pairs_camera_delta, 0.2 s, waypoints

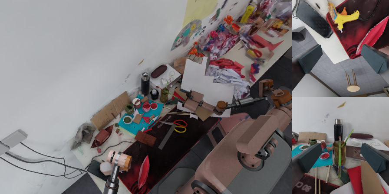R 231 -18 1379, -84 -39 38, 54 -71 46, 78. L -149 412 1080, 0 54 84, 97 -22 14, 78. Camera 1299, 0 -54 -84

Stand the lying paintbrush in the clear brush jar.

R: position x=+0 y=+1 z=+0 rotation rx=-0.2 ry=+0.0 rz=-0.1 | L: position x=+0 y=+0 z=+0 grip=+1
